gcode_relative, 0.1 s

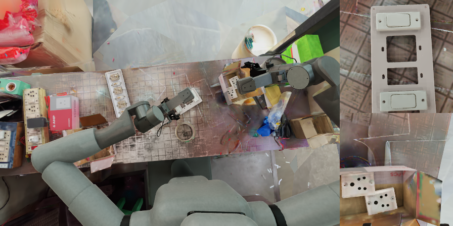R 464 -255 181, 25 25 -94, 93 21 30, 70. L 372 39 61, 20 -37 -91, -88 -47 0, 69. Camera 266 72 927, 10 -2 -100, -7 -100 1

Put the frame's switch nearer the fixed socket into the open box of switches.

T1 G91 G1 X0.0 Y0.0 Z0.0 A0.0 B0.0 C0.0 S70.2
T2 G91 G1 X2.2 Y-4.9 Z-4.2 A0.0 B-0.2 C-0.2 S69.9
